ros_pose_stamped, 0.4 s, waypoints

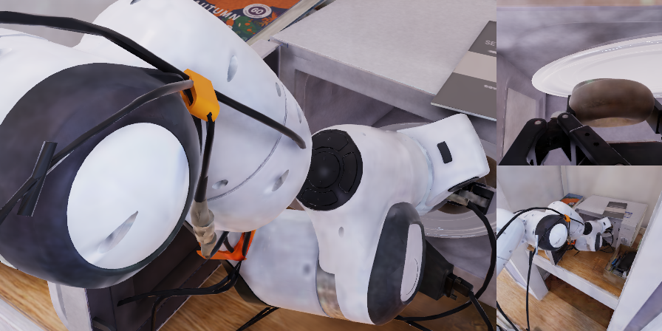R 877 -94 90, 85 -6 -52, 6 100 -2, 66. Camera 117 -334 641, 66 48 -57, 59 -81 0
pose: {position: {x: 0.8773, y: -0.0938, z: 0.0898}, orientation: {x: 0.023, y: 0.873, z: -0.022, w: 0.487}}
gripper: {position: 0.0659}

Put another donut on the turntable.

pose: {position: {x: 0.8788, y: -0.0943, z: 0.0813}, orientation: {x: 0.027, y: 0.866, z: -0.014, w: 0.498}}
gripper: {position: 0.0259}
